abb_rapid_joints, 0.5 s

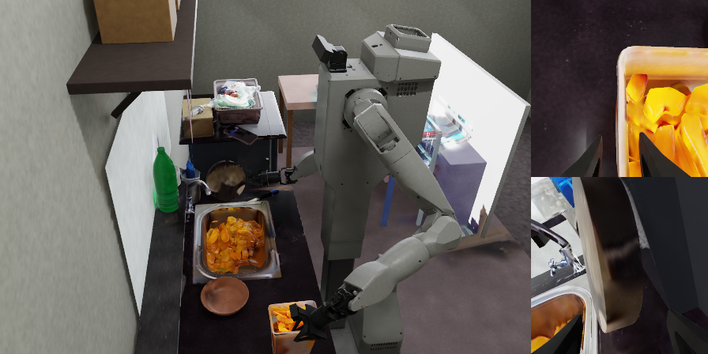R joints 34 -28 9 98 -46 30 -6, 396 -335 87, 99 -9 -10, -12 -92 -38, 64. L joints -39 33 42 -97 24 39 40, 320 669 181, 65 -8 -76, 0 -99 11, 29. Camera 509 1586 1419, -8 -82 -56, -100 10 0
T_ROB_R: MoveAbsJ [33.8,-27.5,9.0,97.9,-46.3,29.6,-6.4], vmax, fine, tool0;
T_ROB_R: g_MoveTo 64.1;
T_ROB_L: MoveAbsJ [-39.1,33.3,41.9,-97.2,24.1,38.7,39.7], vmax, fine, tool0;
T_ROB_L: g_MoveTo 28.8;

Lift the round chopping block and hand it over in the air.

T_ROB_R: MoveAbsJ [26.7,-27.9,10.8,94.3,-46.7,26.1,-5.9], vmax, fine, tool0;
T_ROB_R: g_MoveTo 66.1;
T_ROB_L: MoveAbsJ [-41.5,33.6,46.3,-103.4,24.8,43.6,40.4], vmax, fine, tool0;
T_ROB_L: g_MoveTo 68.8;
